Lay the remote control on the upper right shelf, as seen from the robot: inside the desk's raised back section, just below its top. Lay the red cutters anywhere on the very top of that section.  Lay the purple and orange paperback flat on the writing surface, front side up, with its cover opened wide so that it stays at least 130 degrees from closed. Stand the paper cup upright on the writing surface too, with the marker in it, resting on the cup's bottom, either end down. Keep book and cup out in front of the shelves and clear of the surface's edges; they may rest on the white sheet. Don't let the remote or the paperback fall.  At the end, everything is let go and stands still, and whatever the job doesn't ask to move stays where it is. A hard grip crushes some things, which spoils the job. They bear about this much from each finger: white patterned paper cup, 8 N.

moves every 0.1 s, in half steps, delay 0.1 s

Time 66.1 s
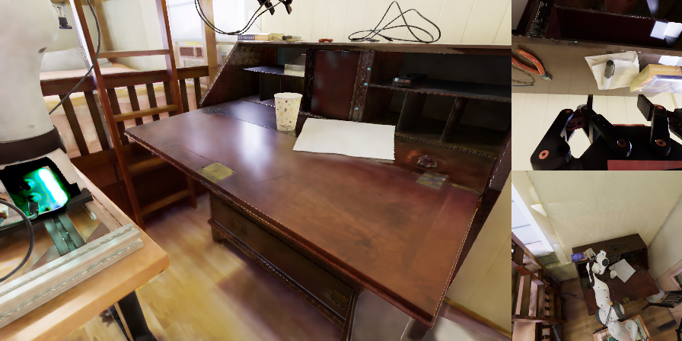C528 R524483526544569557421500562070e400433422

R530564537500500500472
R539560537499502497481
R541554537500502496491
R540548536
R535542536
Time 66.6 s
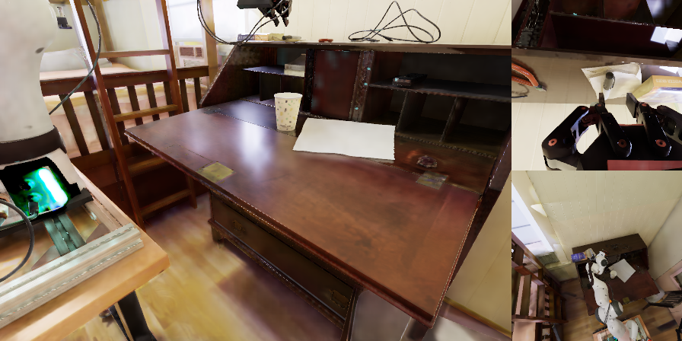C528 R525492529543571556421500562040e403437425

R533536535
R531530531
R528520527
R526520523
R524520523
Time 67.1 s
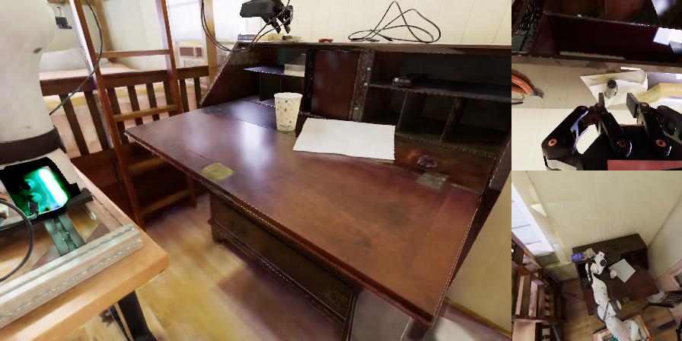C528 R527497531544571555422500562040e405441428

R522524522
R522526522
R523522520
R522516519
R523510517
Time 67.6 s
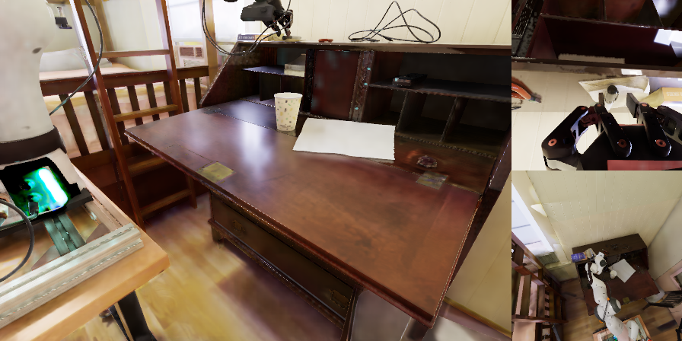C528 R528500532544571555422500563040e406442429

R521508516
R520506518
R520508518
R517508514
R512506511
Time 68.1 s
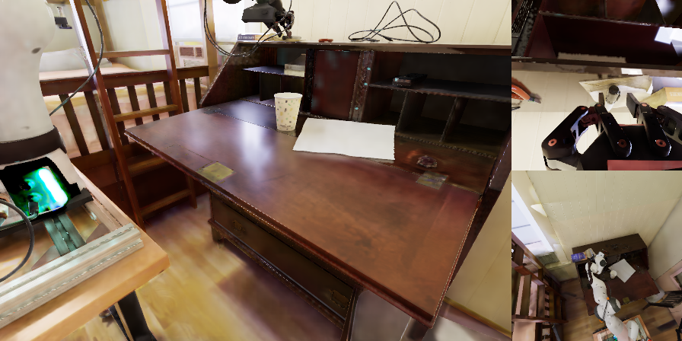C528 R529501533544570556422499563040e407444429

R507502508
R502496505
R499494502
R497494498
R497496496
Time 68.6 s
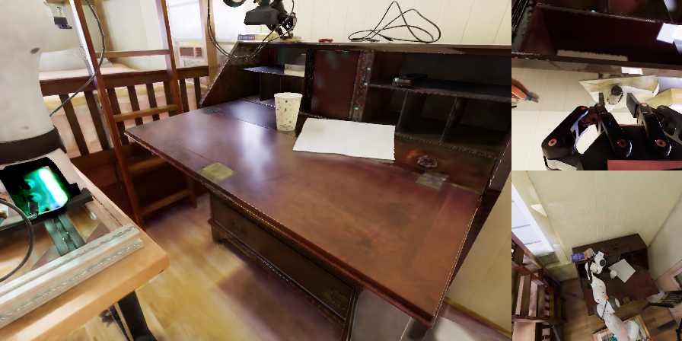C528 R531502534545569556421501562040e408446431

R497498496
R497498496
R497498496
R497498496
R497498496
R497498496
R496498495499500502460
R496498495499500502460
R496500495499500502462
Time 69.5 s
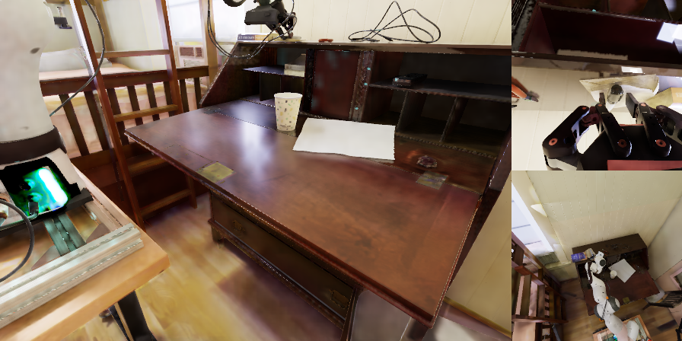C528 R531501534545569557421501562033e408446431

R496500495499500502472
R496502495499500502481
R496504495499500502483
R495504497499500502483
R497504498499500502483
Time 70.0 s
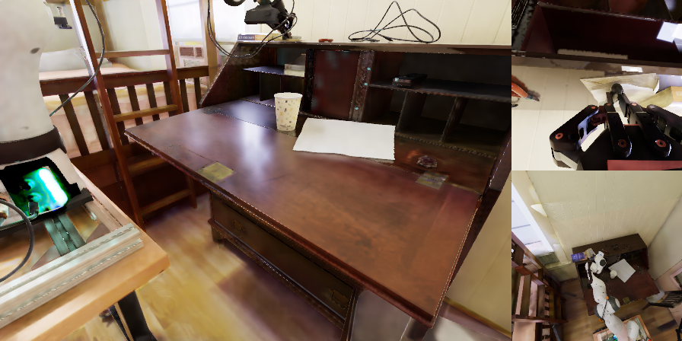C528 R531501534545569557422500562018e408446430

R496504500
R496502500
R496502500
R496502500
R488458489
R479416477
R467408452494504506490
R455420432491510511490
R449444419489514517490
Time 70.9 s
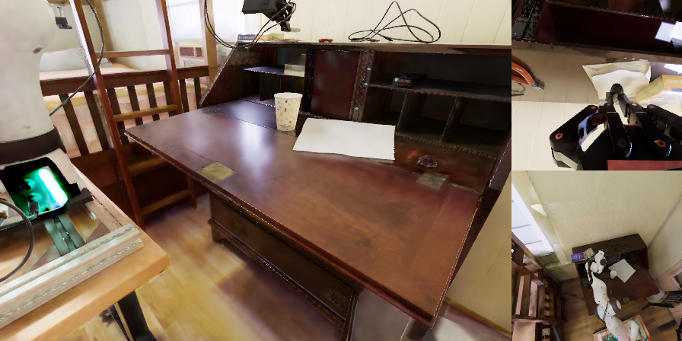C528 R528492531545570555421501562018e405441427

R446470413486516517490
R445486410485518519490
R445492410483518518490
R459494434488514514490
R464494432488514514490
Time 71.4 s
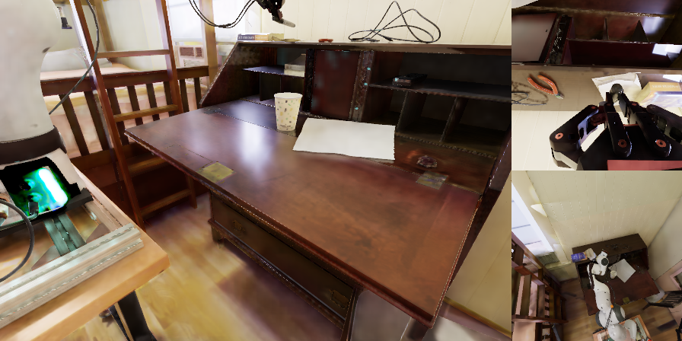C528 R519486515541580544426500568018e396430419

R468494425486516517490
R468492414483518518490
R477488439489514512490
R485492437487514516490
R493500430485514519490
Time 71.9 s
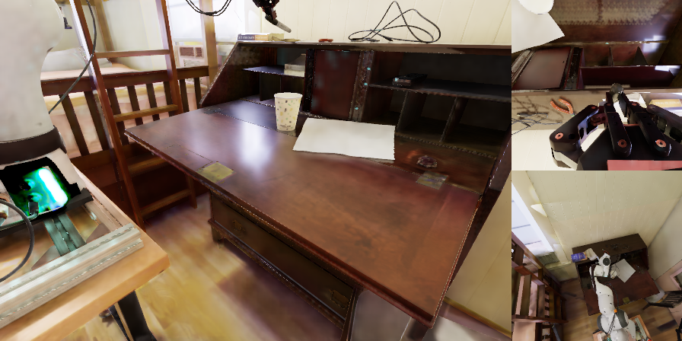C528 R513487501534588533431499573018e392424414

R501502425482514520490
R513504423481514522490
R525508422480514523490
R534508430479512521490
R544508433479512521490
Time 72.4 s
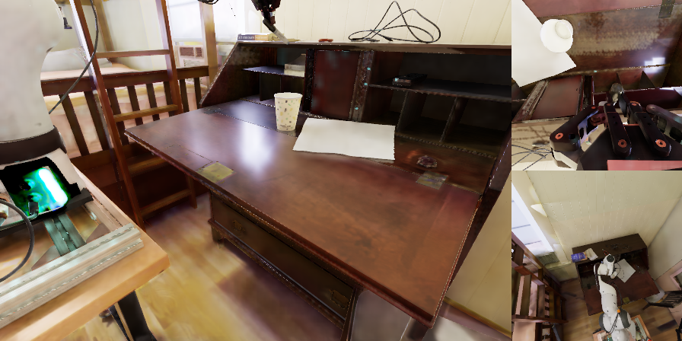C528 R512492485520596521436497577018e395423411

R548512435477512521490
R551514441476510519490
R556522440471508518490
R558526441470508517490
R559530443471506516490
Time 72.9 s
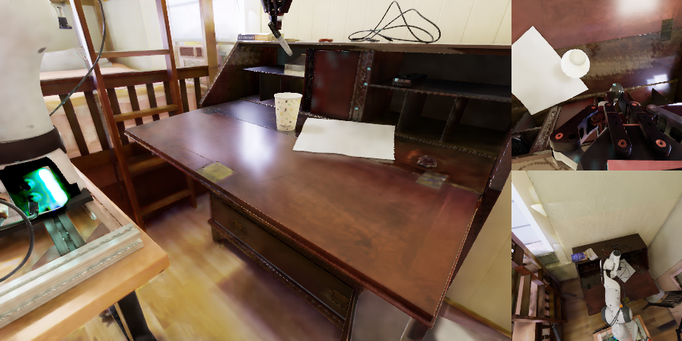C528 R515496470502599510442493581018e405426412

R553522463477504508490
R550520471478502506490
R544516479481500505490
R542514482483500506490
R542514482484500505490
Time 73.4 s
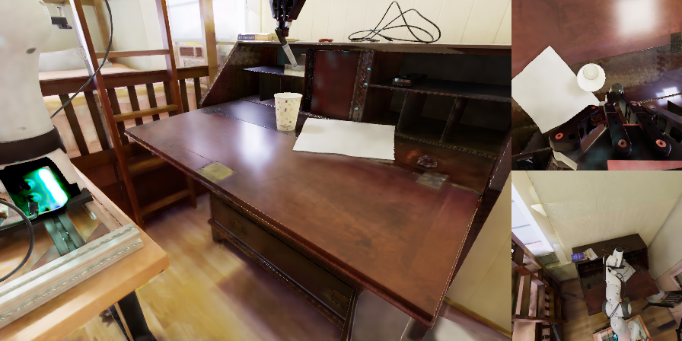C528 R519500461491600500445495583018e414432415

R540514486485500503490
R538512489487498502490
R536512493488498500490
R535510494490498501490
R535510494490498501490
